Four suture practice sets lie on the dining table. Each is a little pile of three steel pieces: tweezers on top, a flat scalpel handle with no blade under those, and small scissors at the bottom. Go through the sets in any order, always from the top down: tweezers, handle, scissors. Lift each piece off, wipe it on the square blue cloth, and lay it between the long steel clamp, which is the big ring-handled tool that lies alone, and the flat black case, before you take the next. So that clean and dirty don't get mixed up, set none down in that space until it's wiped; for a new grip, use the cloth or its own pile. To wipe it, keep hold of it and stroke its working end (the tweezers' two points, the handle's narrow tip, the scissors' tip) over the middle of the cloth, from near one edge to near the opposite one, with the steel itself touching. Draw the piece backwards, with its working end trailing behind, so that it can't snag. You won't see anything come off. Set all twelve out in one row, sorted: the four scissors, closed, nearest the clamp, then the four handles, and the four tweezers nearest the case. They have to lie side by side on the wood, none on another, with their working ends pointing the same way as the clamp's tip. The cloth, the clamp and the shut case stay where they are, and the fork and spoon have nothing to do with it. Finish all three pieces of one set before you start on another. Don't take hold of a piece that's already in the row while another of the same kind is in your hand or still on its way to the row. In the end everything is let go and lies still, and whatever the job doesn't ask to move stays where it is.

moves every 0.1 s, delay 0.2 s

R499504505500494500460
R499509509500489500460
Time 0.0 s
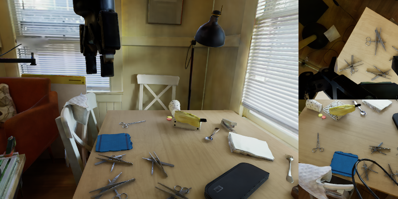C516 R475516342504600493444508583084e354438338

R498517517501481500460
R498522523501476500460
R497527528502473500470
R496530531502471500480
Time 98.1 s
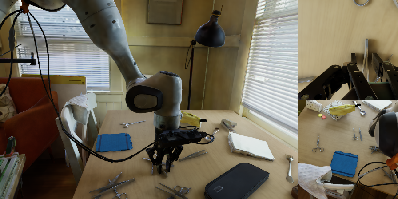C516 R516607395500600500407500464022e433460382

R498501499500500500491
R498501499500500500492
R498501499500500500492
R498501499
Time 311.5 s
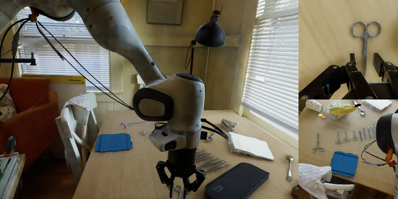C516 R524605363500600498595500468031e436464382

R509505508
R509504508
R509504508
R509503508
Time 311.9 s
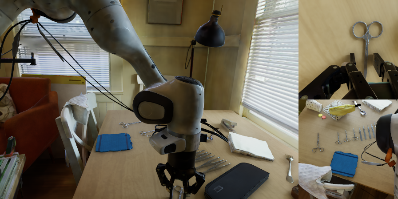C516 R524606363500600498595500467031e437465383

R509502508
R509502508
R509502508
R507502507
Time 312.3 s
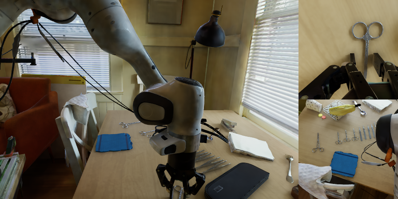C516 R524607363500600498594500467031e437465383

R504502504
R501502502
R499502501
R497502501
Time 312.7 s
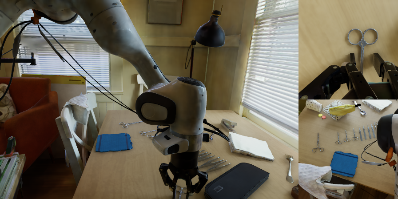C516 R527607364501600499595499468031e438466382

R497502501
R496502500
R496502500500500501469
R496502500500500501469
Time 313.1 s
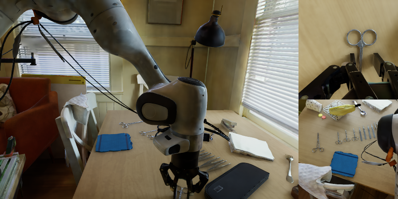C516 R527607364501600500595499469031e438466382

R496501500500500501472
R496500499500500501482
R495497499500500501493
R495497499500500501495
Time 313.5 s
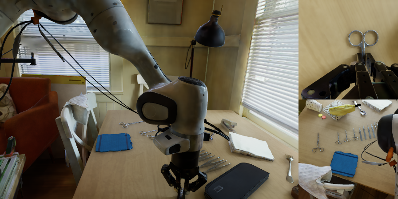C516 R527607365501600500595499469006e438466382

R495497499500500501495
R495497499500500501495
R495497499
R495497499
R495497499
R495497499
R496489499
R496481499
R498469500
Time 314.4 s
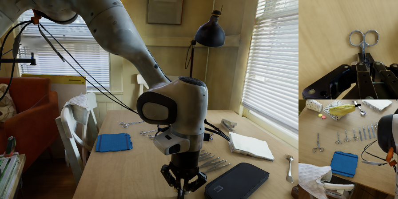C516 R527607365500600500595500469004e438466382

R499458501
R493450511501498498495
R486446520504496497495
R476455530506495497495
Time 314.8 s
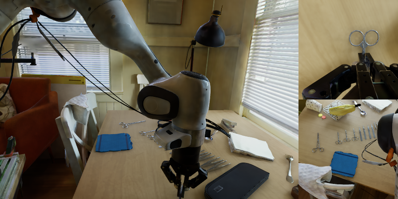C516 R526601364499600500595501470004e436463381

R468466537507493497495
R467476535507493497495
R467484536507492497495
R469489537507493496495
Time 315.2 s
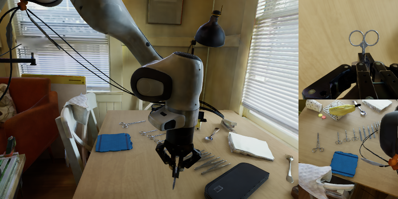C516 R521591372500600506597502475004e428454379

R471491539507493495495
R479492531506495494495
R480491532506495494495
R479491533507495494495
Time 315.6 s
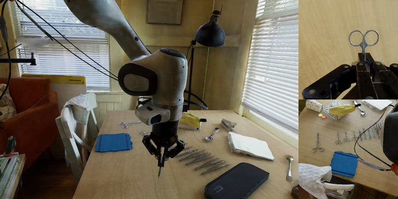C516 R511590383497599513598505483004e422449377

R476491537508495494495
R482491529506496494495
R481491529506496494495
R480491531506496494495
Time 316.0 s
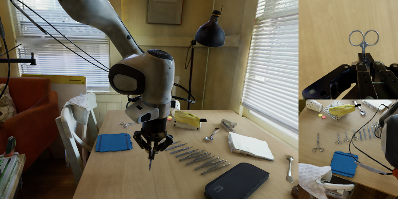C516 R503590392497598519599505489004e418446376

R477491535507495494495
R483491528505496495495
R482491529505496495495
R481491530506496495495
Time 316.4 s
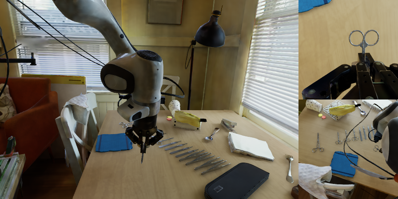C516 R496590402497597525600505496004e415444375

R477492534507496495495
R483493526505497495495
R482493526505497495495
R481493528505496495495
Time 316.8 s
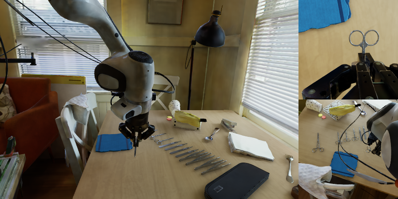C516 R488589412495595531600505502004e413443375

R478493533506495496495
R483493525505497496495
R482493526505497496495
R481493527505497496495
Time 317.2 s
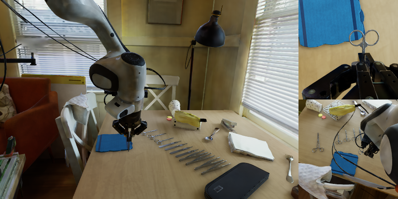C516 R481589421493593537600504508004e411442375

R478493531506496496495
R483494524504497496495
R482494525505497497495
R481495525505496497495
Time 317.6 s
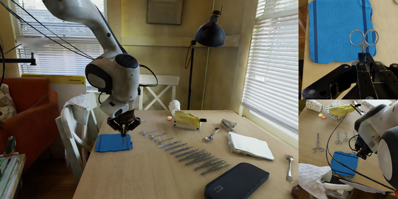C516 R473588431490590543599504514004e409442376

R480495527506496497495
R486495519504497498495
R488498516504497498495
R490500513504498499495
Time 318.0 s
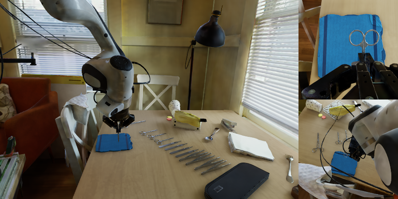C516 R467588439488587547598502520004e408442377

R491502513504498499495
R494503509
R498507504
R501511501
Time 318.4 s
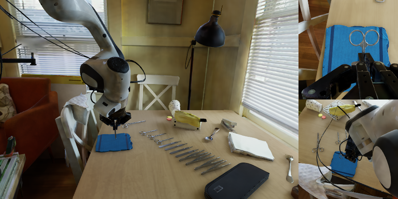C516 R463588444486585551597501524004e407442378

R503514499
R504516498
R505514499
R506514499
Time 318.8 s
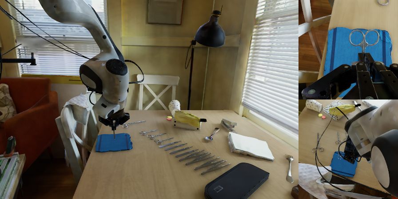C516 R461589445486584552597501525004e408442379

R508513500
R509511501
R510509501
R510507501
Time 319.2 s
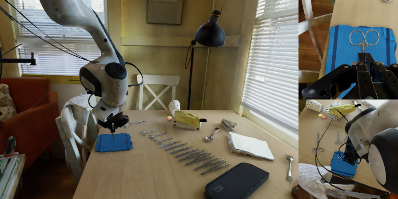C516 R460592444485584552597501526004e409443380

R509506500
R509505500
R508505499
R507504499
